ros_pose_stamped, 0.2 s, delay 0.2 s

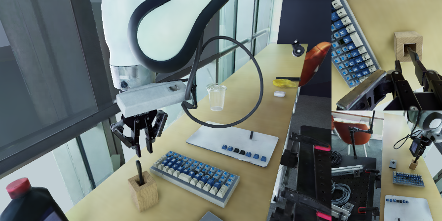R 656 264 163, 2 1 -100, 43 90 2, 28. Camera 352 557 450, 56 -72 -41, -81 -57 -9
pose: {position: {x: 0.6558, y: 0.2638, z: 0.1628}, orientation: {x: 0.221, y: 0.975, z: 0.006, w: 0.010}}
gripper: {position: 0.0276}

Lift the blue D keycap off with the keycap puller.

pose: {position: {x: 0.6628, y: 0.2770, z: 0.1598}, orientation: {x: 0.207, y: 0.978, z: 0.000, w: 0.002}}
gripper: {position: 0.0275}
